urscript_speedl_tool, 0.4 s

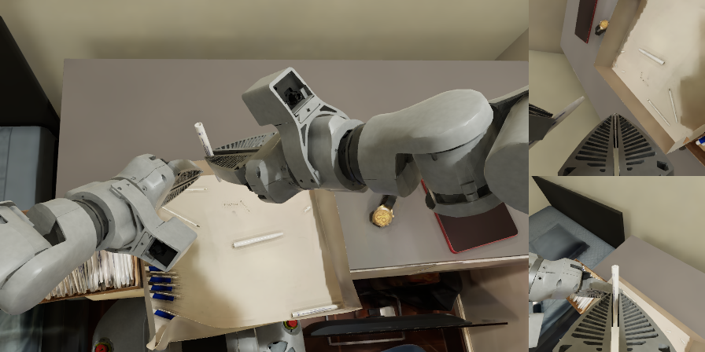R 22 559 244, -52 80 29, 63 14 76, 8. L -12 658 261, 44 70 56, -44 71 -54, 3. Camera 881, 14 92 37, 99 -15 0

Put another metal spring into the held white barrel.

speedl(in_tool([0.000, 0.000, 0.000, 0.00, 0.00, 0.00]), a=5) # right
rq_move(245) # right
speedl(in_tool([-0.095, -0.137, -0.156, -0.10, 0.16, 0.67]), a=5) # left
rq_move(252) # left
